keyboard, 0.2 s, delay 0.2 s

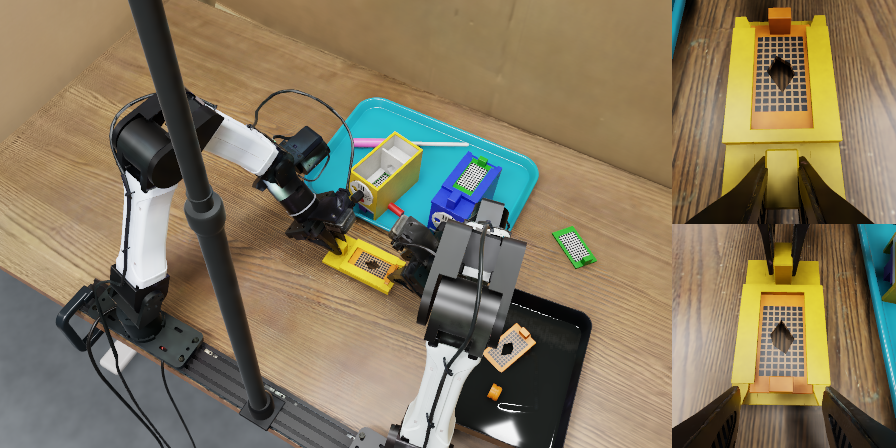R 105 1015 596, -62 70 36, 50 -1 87, 44. L -3 1038 659, 60 71 -36, -51 -1 -86, 16. Camera 1067, -1 83 56, 100 1 0

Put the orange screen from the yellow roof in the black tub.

R> a2 f3 w2 x1 L> x16
